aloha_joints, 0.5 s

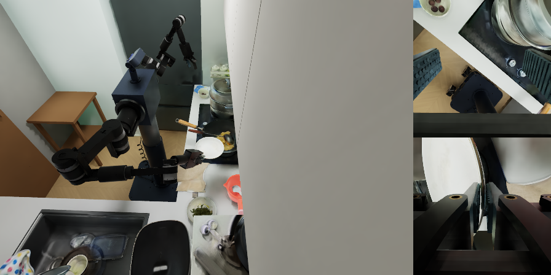R joints -2 -18 -116 131 62 27, 421 -328 237, 37 63 -68, -34 -59 -73, 6. L joints -54 -4 -110 77 -124 118, 300 491 387, 29 -2 -96, 63 -75 21, 84. Camera 475 -1064 1159, -3 70 -72, 100 4 0
[-0.937, -0.066, -1.923, 1.337, -2.169, 2.052, 1.00, -0.030, -0.318, -2.023, 2.279, 1.082, 0.472, 0.07]

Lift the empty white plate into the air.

[-0.937, -0.066, -1.923, 1.337, -2.169, 2.052, 1.00, 0.022, 0.063, -1.931, 2.296, 1.113, 0.495, 0.00]
